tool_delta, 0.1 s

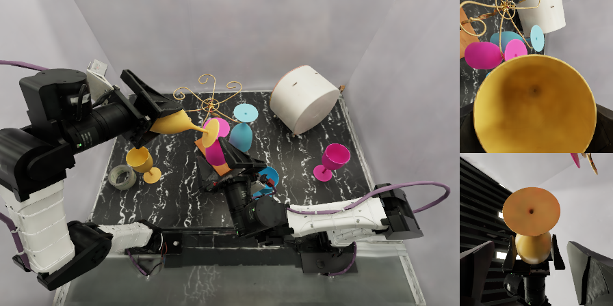R -51 445 266, -29 -12 95, -63 78 -9, 88. L -149 369 314, 46 44 77, 61 -78 8, 81. Camera 852, -2 86 51, 100 3 0

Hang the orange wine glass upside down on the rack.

R496499501500501500500 L500500500500500500489
